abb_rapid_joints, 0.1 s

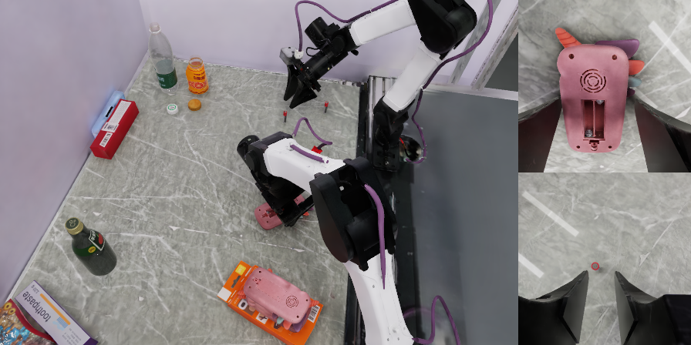R joints -35 79 34 -19 -53 -60, 279 -355 76, 68 50 -54, 61 -79 3, 31. L joints -49 129 97 -60 27 90, 244 -40 19, -34 -28 -90, -66 75 2, 85. Camera 216 461 850, 10 -58 -81, -98 -19 1
T_ROB_R: MoveAbsJ [-34.8,78.9,34.4,-19.4,-53.0,-60.0], vmax, fine, tool0;
T_ROB_R: g_MoveTo 31.5;
T_ROB_L: MoveAbsJ [-48.6,129.1,97.1,-59.9,26.5,90.4], vmax, fine, tool0;
T_ROB_L: g_MoveTo 85.2;

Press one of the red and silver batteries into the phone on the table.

T_ROB_R: MoveAbsJ [-32.4,82.7,31.0,-9.1,-51.7,-56.3], vmax, fine, tool0;
T_ROB_R: g_MoveTo 32.1;
T_ROB_L: MoveAbsJ [-48.4,128.1,97.4,-60.7,25.7,90.5], vmax, fine, tool0;
T_ROB_L: g_MoveTo 85.6;
